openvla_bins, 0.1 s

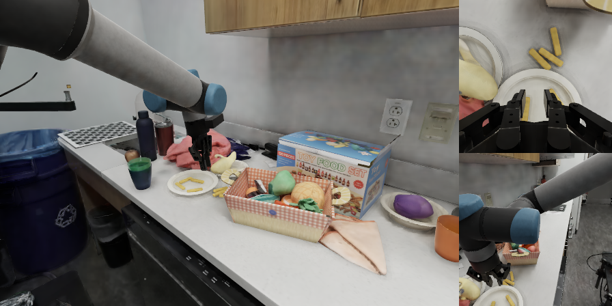R -83 35 825, 16 93 33, -32 37 -87, 26. Camera 431, -2 -93 -37

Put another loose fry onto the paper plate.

141 140 123 126 124 113 77
